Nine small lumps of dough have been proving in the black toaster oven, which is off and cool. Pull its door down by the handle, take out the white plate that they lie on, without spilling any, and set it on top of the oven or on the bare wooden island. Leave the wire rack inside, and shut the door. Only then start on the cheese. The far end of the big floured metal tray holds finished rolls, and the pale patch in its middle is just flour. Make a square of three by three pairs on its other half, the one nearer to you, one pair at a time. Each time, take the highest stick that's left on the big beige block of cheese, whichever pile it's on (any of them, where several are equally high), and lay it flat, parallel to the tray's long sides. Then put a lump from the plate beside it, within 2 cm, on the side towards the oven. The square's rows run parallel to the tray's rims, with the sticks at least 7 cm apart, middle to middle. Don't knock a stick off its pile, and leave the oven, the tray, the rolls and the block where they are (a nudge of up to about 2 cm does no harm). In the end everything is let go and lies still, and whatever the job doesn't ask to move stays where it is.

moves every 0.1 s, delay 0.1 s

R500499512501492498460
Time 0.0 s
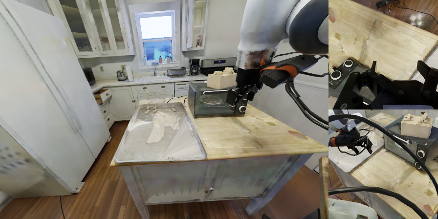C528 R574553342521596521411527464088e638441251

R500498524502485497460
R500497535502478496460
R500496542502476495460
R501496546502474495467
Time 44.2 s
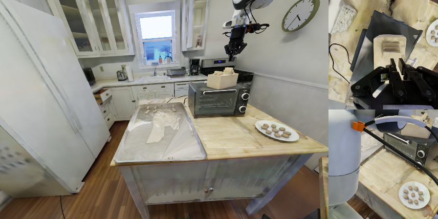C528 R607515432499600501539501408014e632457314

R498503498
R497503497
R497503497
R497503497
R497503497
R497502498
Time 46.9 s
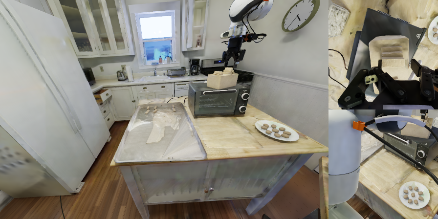C528 R607527431500600498533498405066e631458315

R500503505
R500501505
R500500505
R500500505
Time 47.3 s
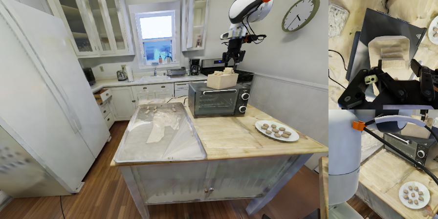C528 R607528431500600498532498405066e631458315

R500500505
R500500504
R501500503
hold
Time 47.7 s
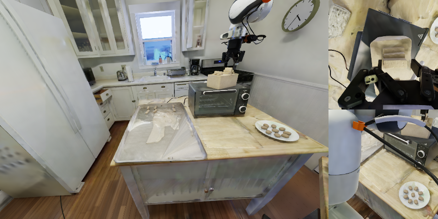C528 R606528432500600500532500405066e631458315

hold
hold
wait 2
R500500500500501501460
R500500500500500501460
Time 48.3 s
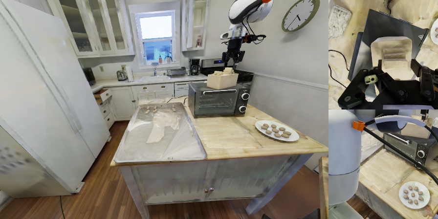C528 R607528433500600500532500405064e631458315

R499500499500500501460
R499500499500500501460
R498500499500500500460
R498500499500500500460
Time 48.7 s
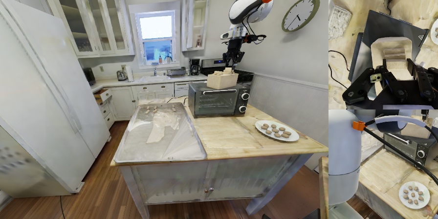C528 R607528433500600500532500405048e632458315

R498500499500500500460
R498500499
R498500499
hold
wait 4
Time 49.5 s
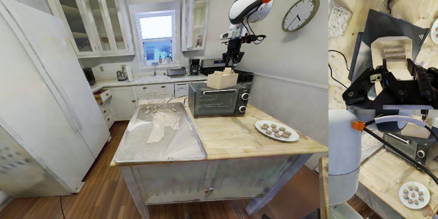C528 R606528433500600500532500405048e631458315

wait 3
R500485499
R499471498
R491465491
R483464484
R473475476499501500490
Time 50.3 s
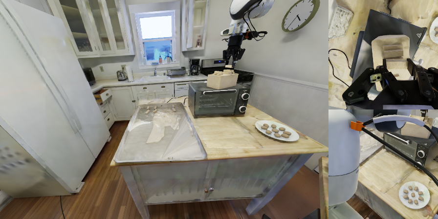C528 R605521431500600502532502405048e631456313

R468486471
R465495468498502500490
R466499465498502500490
R467501465498503500490
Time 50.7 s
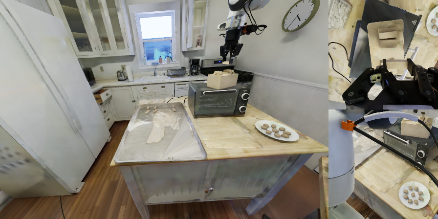C528 R594518423500600501531501405048e629453308

R468501466499503500490
R468503467500503501490
R468504467501503501490
R469507467500503501490
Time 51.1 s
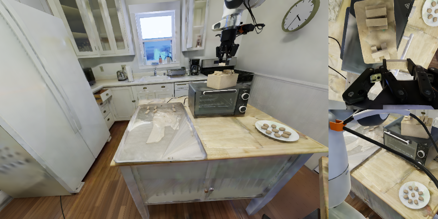C528 R585519414501600500529500404048e627450302

R469508467500503501490
R469510467500503502490
R469512468500503502490
R470514468500503502490
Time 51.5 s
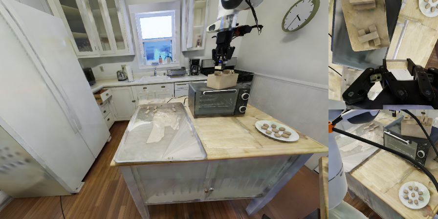C528 R574523403502600500526500403048e626447296

R470516469500503502490
R471518469500503503490
R472519470500503503490
R473521470500503503490
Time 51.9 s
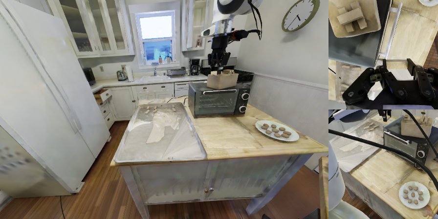C528 R565529394502600500524500403048e625446292

R474522471500503503490
R474523471500503503490
R474523472500503503490
R474523473500503503490
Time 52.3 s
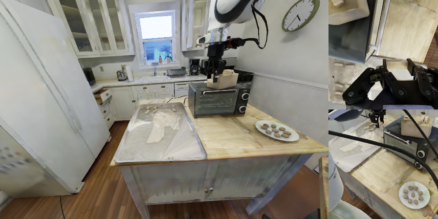C528 R558538385502600501522500402048e624445289

R474523473500504503490
R475523473499504502490
R475523474499503502490
R474523475500503502490
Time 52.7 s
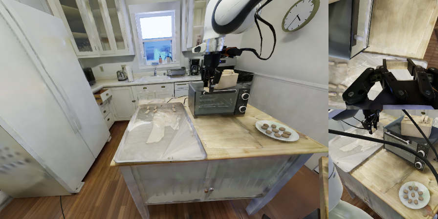C528 R551547376502600500519500402048e623445287

R473524476500503502490
R473524476500503502490
R473525477500503502490
R472526479500503502490
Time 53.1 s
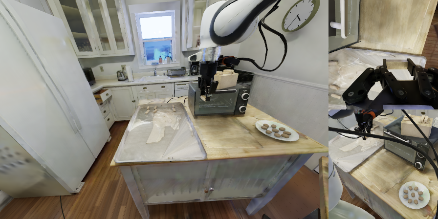C528 R545554368501600500517500401048e621445286

R471527480500503501490
R471528481
R470528482501502501490
R470529482
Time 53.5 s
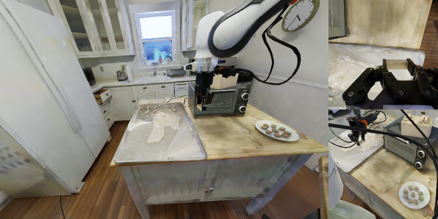C528 R538564358501600500514500401048e619446287

R470529482501502501490
R470528482500503500490
R470528482
R469528482500503500490
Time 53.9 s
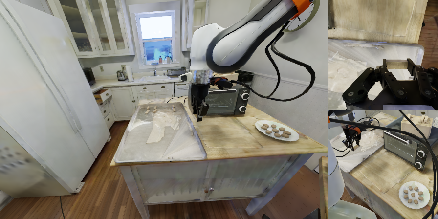C528 R531573349501600500512500401048e615448290

R468529482
R468530482501502501490
R468531482500502501490
R470534484
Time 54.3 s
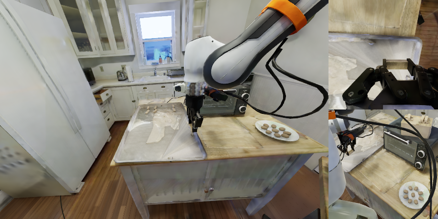C528 R524582341500600500510500400048e610450293

R472536486500502501490
R476537492
R480536498
R483532503
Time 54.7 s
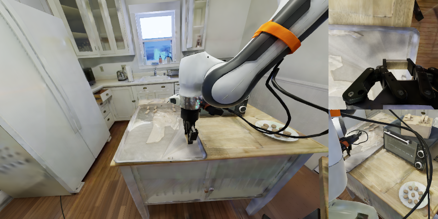C528 R519592334500600499509499400048e605454297

R486522508
R487518511
R488515512
R488514513
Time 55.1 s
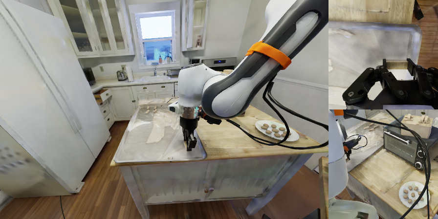C528 R518598332499600499508499400048e602457299

R488514512
R488514512
R488513512
R489513513
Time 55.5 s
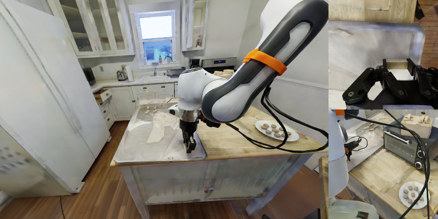C528 R518601332499600499508499400048e601458301

R489513513
R489510513
R489507513
R489505513
